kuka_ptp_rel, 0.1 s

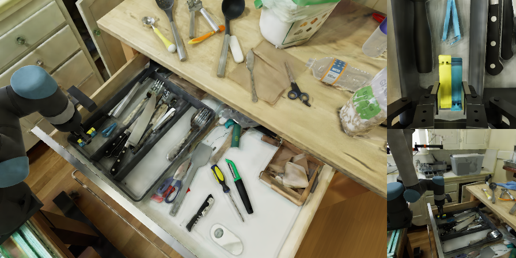R joints -203 -81 161 -171 -90 -24, 266 32 -108, 0 0 -100, 2 -100 0, 23. Camera 232 -451 612, 35 29 -89, 64 -76 1

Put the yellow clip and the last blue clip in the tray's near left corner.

PTP_REL {A1 -0.03, A2 1.73, A3 0.14, A4 -1.89, A5 -0.02, A6 -0.03}
GRIP(0.2)
